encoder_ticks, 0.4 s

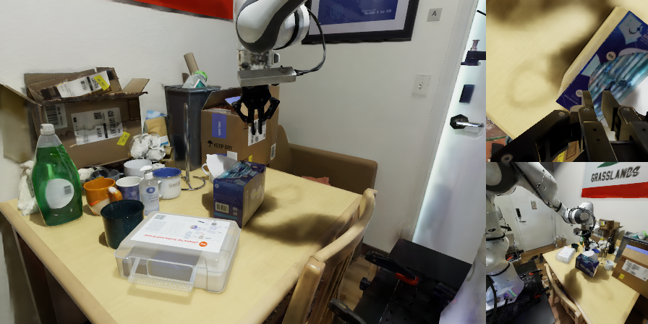R joints -12 7 4 -118 -13 127 36, 574 -116 278, 3 -17 -99, 61 79 -12, 12. Camera 100 499 449, 61 -72 -33, -76 -65 3
1909,2130,2095,708,1898,3497,2460,12

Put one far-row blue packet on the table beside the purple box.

1898,2352,2068,912,2004,3487,2692,11
